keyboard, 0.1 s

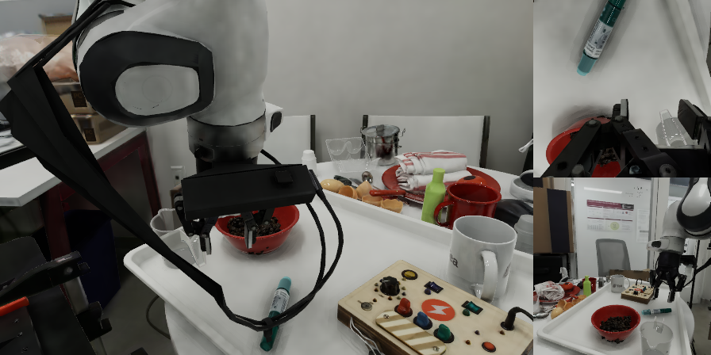R -74 292 451, -11 97 22, -96 -5 -26, 50. Camera 403, -3 39 92, 100 6 0

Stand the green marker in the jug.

> d8 f3 s9 k1 e3
